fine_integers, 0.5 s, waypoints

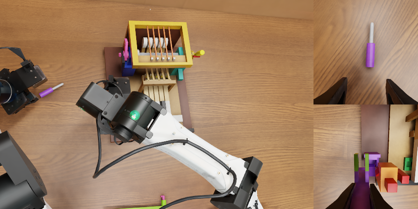R 309 141 144, 26 3 -97, 5 -100 -1, 18. L 403 370 62, 29 -40 -87, -83 -56 -2, 45. Camera 140 206 860, 27 -23 -93, -6 -97 23
30922,14115,14435,-30951,-824,-4048,1823,40312,37019,6171,25027,-13392,6770,4451

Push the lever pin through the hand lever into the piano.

31319,13485,15228,-31061,-858,-4371,0,39856,36674,5530,24912,-13327,6565,4514
